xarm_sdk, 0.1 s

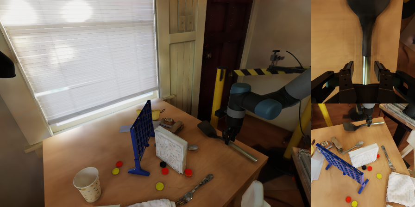R 382 -164 42, -1 1 -100, -49 -87 0, 40. Camera 424 532 591, 42 -78 -46, -89 -45 -6
arm.set_servo_cartesian([382.1, -164.2, 41.9, -179.7, 0.5, -29.6])
arm.set_gripper_position(398)

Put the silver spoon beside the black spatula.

arm.set_servo_cartesian([443.5, -145.3, 71.9, -180.0, 0.1, -24.3])
arm.set_gripper_position(396)
